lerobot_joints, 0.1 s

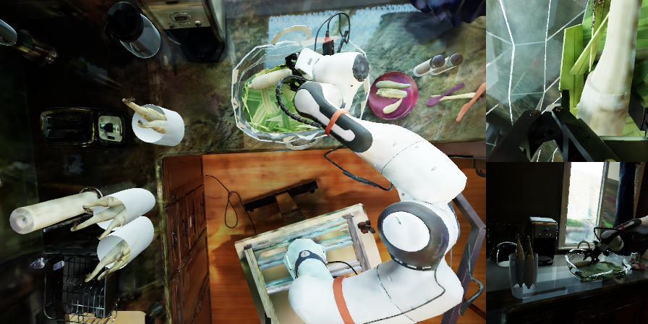R joints -55 63 47 -91 -18 154 -112, 747 -149 218, 41 37 -83, -90 4 -43, 58. Camera 490 51 1066, -4 9 -100, -31 -95 -7
{"j1.pos": -55.4, "j2.pos": 63.3, "j3.pos": 46.5, "j4.pos": -91.0, "j5.pos": -17.7, "j6.pos": 154.5, "j7.pos": -111.5, "grip.pos": 66}

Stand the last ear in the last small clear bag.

{"j1.pos": -55.1, "j2.pos": 63.4, "j3.pos": 45.8, "j4.pos": -91.0, "j5.pos": -17.8, "j6.pos": 154.6, "j7.pos": -111.0, "grip.pos": 61}
